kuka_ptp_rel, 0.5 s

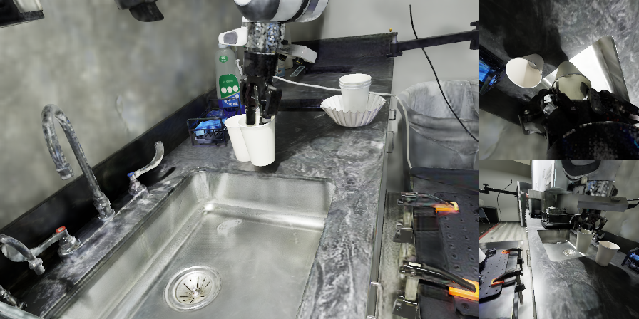R joints -3 6 -13 -133 20 144 -82, 529 -115 133, 15 16 -98, -76 65 -2, 56. Camera 267 525 418, 40 -79 -47, -92 -37 -16

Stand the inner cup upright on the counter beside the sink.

PTP_REL {A1 0.07, A2 -0.06, A3 -0.12, A4 -0.04, A5 0.00, A6 -0.10, A7 -0.03}
GRIP(56.7)
